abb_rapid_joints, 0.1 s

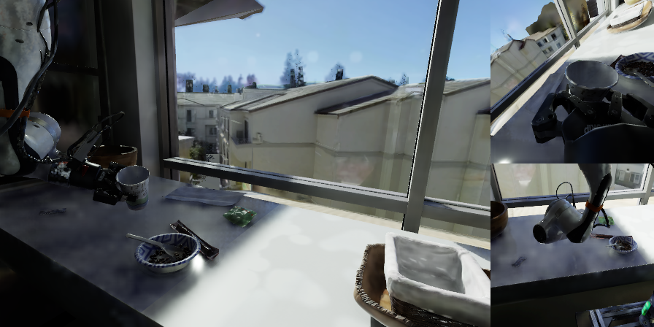R joints 20 24 26 -133 -88 99 1, 489 179 123, 68 -65 -35, -73 -54 -41, 78. Camera 5 -468 374, 84 49 -22, 51 -86 2
MoveAbsJ [19.8,24.0,26.3,-133.4,-88.3,99.3,0.6], vmax, fine, tool0;
g_MoveTo 77.5;

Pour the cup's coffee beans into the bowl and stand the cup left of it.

MoveAbsJ [16.1,18.0,24.2,-139.9,-91.7,104.7,15.8], vmax, fine, tool0;
g_MoveTo 77.7;
